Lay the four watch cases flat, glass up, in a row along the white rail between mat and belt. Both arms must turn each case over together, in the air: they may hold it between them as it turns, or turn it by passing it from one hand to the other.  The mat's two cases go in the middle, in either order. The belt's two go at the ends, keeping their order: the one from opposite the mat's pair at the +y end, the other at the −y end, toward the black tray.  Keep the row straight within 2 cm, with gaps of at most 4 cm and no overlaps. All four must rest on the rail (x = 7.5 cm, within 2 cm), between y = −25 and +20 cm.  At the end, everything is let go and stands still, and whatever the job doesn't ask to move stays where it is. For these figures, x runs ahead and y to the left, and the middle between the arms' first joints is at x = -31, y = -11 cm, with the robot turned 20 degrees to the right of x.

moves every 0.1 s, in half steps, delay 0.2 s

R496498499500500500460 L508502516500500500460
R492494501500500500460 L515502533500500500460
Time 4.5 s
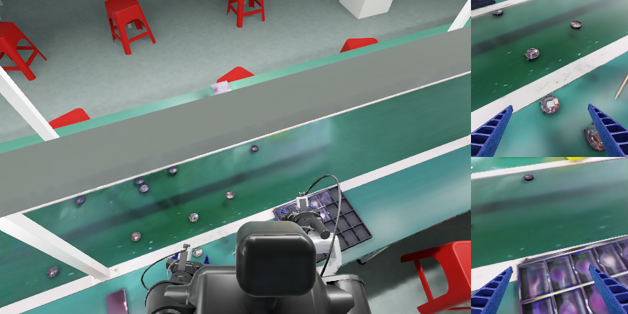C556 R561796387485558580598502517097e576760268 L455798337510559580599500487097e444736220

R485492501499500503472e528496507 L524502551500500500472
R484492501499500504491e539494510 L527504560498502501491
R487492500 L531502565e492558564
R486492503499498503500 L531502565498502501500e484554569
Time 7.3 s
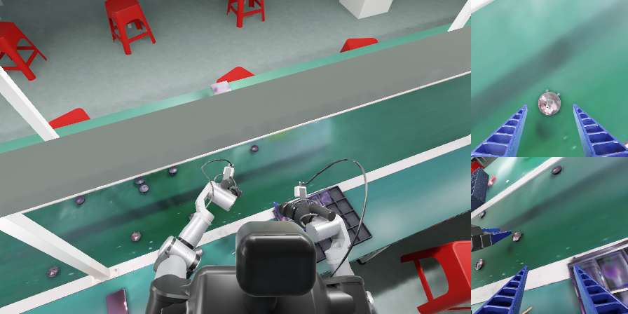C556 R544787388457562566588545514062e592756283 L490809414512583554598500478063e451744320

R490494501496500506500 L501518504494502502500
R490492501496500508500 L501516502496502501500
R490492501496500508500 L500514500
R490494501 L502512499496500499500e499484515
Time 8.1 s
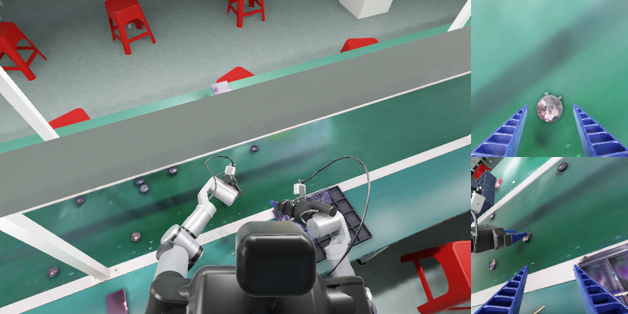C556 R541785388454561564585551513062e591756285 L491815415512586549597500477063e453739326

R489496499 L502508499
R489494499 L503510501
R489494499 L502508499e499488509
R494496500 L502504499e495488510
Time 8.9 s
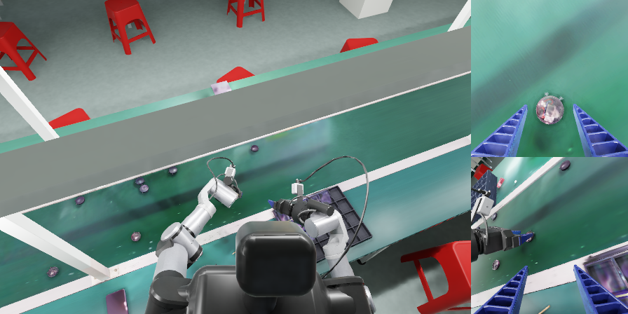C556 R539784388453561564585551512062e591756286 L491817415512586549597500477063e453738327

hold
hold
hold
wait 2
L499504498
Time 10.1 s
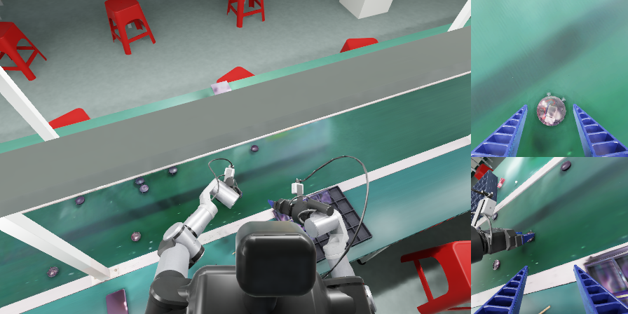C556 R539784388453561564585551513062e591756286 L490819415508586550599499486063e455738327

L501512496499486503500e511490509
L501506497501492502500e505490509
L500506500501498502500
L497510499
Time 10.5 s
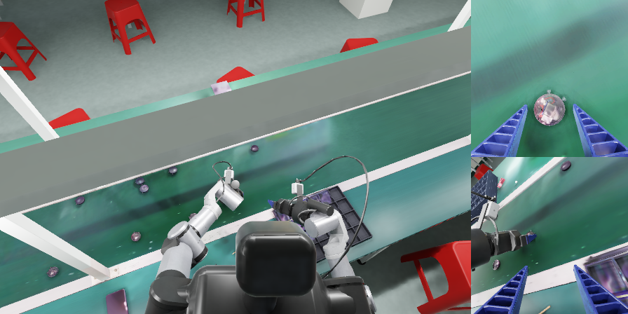C556 R539784388453561564585551513062e591756286 L491821414502587550600500495063e458737327

L503508497
L504502499
L504500499
hold
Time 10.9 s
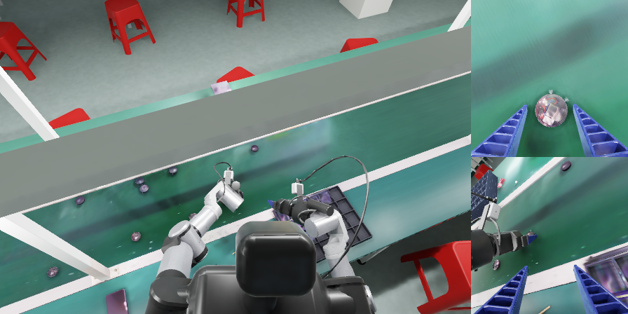C556 R539784388453561564585551513062e591756286 L490823414502587550600500496063e459737327

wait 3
R485492501499500503500 L502500499500498500467
R471484502 L502500499500498500467
R456476500496500506500 L499500498500500500479
R449474500495500510500 L498500501500500500489
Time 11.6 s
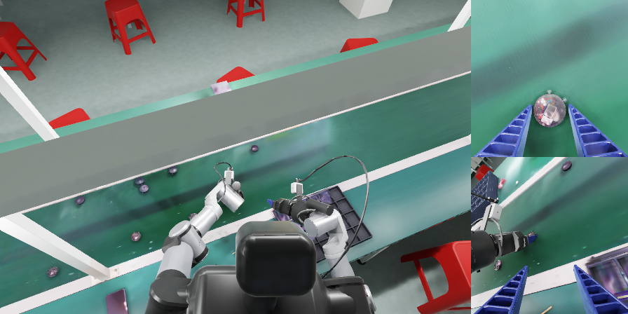C556 R536782388453561564584552512062e590756288 L490823414502587550600500497042e459737327

R448472503496498512500 L496500501500500500489
R449474500492498513500e493496528 L498498501500498500489
R449474500491500516500e496494531 L500480500
R452476502489498518500 L500464500e467490507
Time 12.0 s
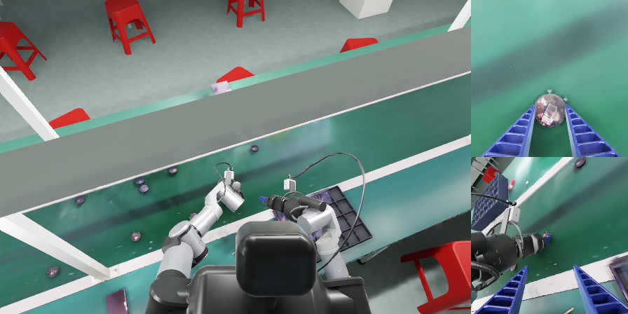C556 R526776389447559561579561510062e586756292 L490823413502587550600500497042e457737327

R451476500487498524500 L492448494504506492490e428496499
R453474504485500524500 L485440486506512487490
R453476504484500527500 L479440476507514478490
R453474504484500529500e501492521 L485438474509518471490
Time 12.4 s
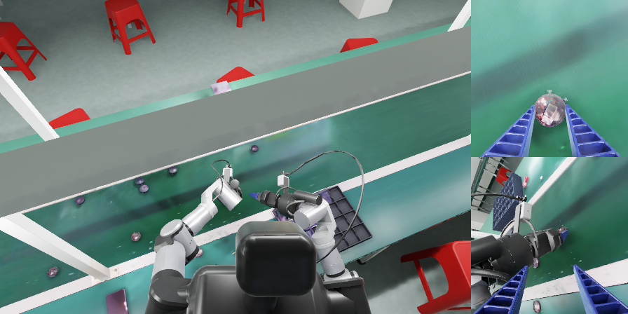C556 R514770389436554554567575504062e584755298 L487812412510585552599493493042e443737325

R454476503485500531500e507490519 L478440474512518466490
R454478503484498529500 L478440474513516464490
R453478504483498529500 L474442473513512464490
R451474506483500531500 L473442476514512466490
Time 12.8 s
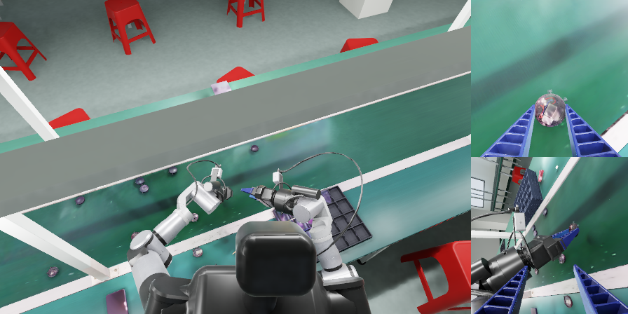C556 R504764389424545548549587496062e581755302 L484799407536575555593470479042e423737315

R451476506483500531500e494494515 L472442474514510466490
R453478506483500529500e501492516 L470442474513508464490
R459486504484498527500 L470444474515506463490e459502436
R461484503483498529500 L467444478515502465490e475514434
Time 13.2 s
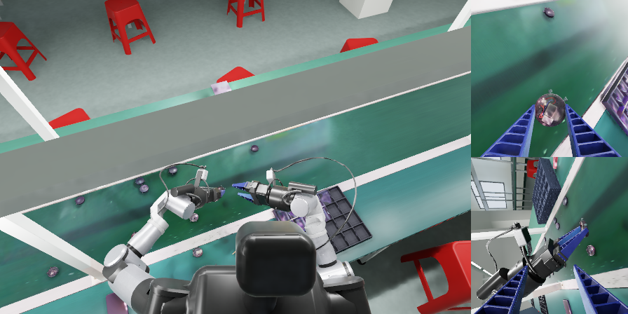C556 R495759390417534544531594486062e578754304 L480788402556559558582452469041e411736305

R468486505483500529500 L471442476515500465490
R473488507484502529500e500496506 L472438480517500464490
R477494506486500526500e509494508 L476438481519500464490
R482504502486498522500 L477440483519498464490
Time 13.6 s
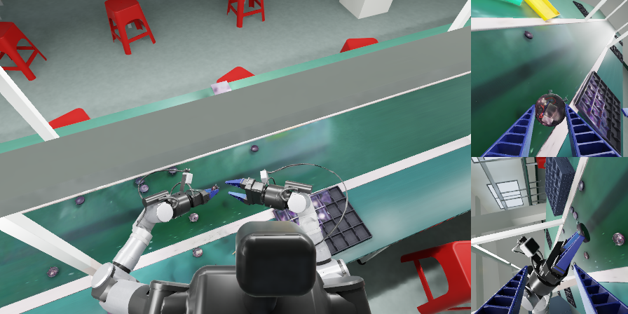C556 R487754390410518540509597475062e575754306 L475775397571535562567438459041e407739293

R491502503492500513500 L486466490510496480490
R491500505493500511500 L494470496511496482490
R491498505492500513500e509494508 L501456497517498475490
R491500503493500511500e518492509 L499470498512498479490
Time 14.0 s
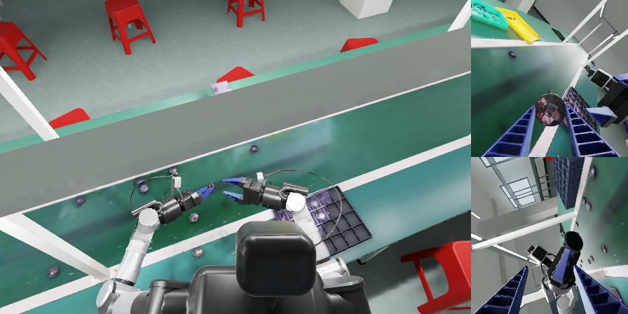C556 R484754391408511538498595469062e575754307 L472765395574514565555431452041e412746285

R492508503496500506500 L501476502511496483490
R490504501496500506500 L507474502511496483490
R492504503496500506500 L507478502510498486490
R493500504498500505500e507494508 L505482502508498491490
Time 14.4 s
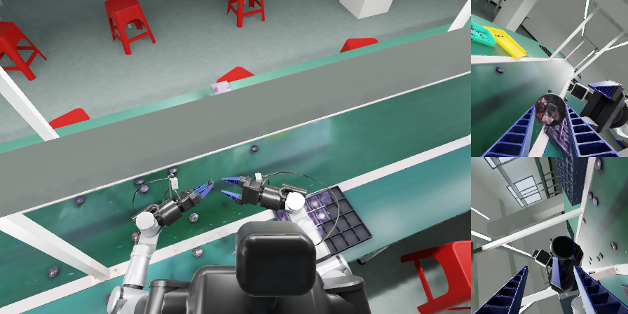C556 R482754391408506538492593465062e576753308 L473758395574496567545429446041e419751283

R495502504498500505500e512492511 L503484503504498494490e526514502
R494506502 L504484501504500494490e523512500
R494506502 L503486501
R496502501498500501500 L503490501
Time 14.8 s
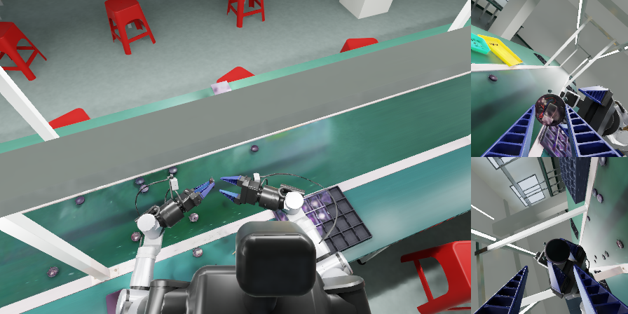C556 R481754392407503538489593464062e576752309 L474755395573491568543429444041e422753283

R494504502 L503494501
R491502503e506492511
R491502503e508492512 Le513508500
R496506501 Le513508500
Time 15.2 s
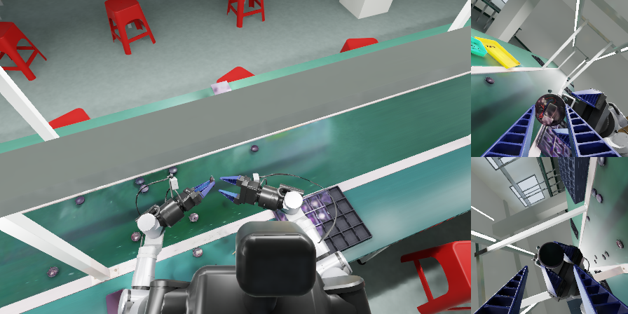C556 R480754392407503538488592464062e576752310 L474754395573490568542429443041e424754283

R497504499
hold
hold
hold
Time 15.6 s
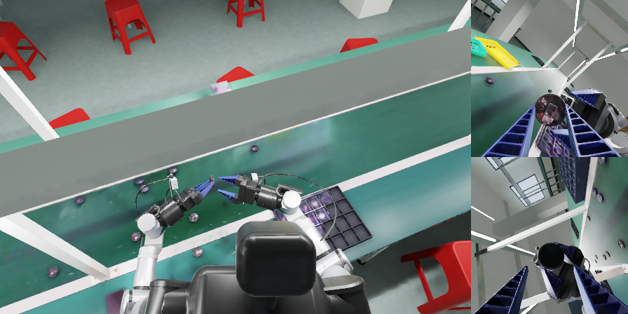C556 R479754392407503537488592464062e577751311 L474754395573490568542429443041e425755284

hold
hold
hold
hold
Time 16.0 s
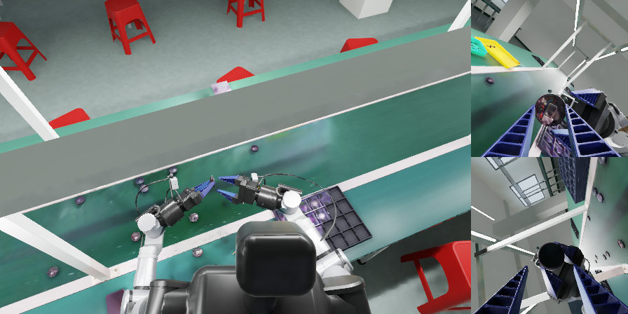C556 R479754392407503537489592464062e577751311 L474754395573490568542429443041e425755284

R498502505
R492504509
R488502508
R487500506
R487498506
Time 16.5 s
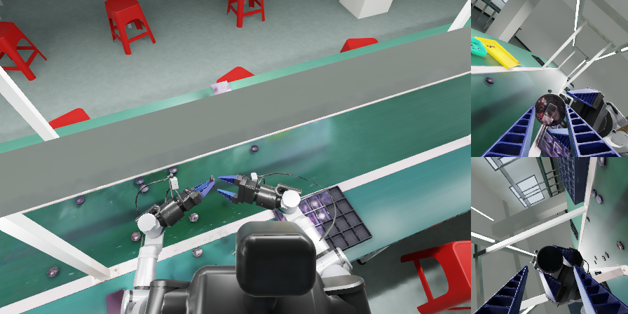C556 R478755394407504538489593464062e576750312 L474754395573490568542429443041e425755284

R487498506e501490515
R487498506e503490516
R487504505
R487502505498500501500
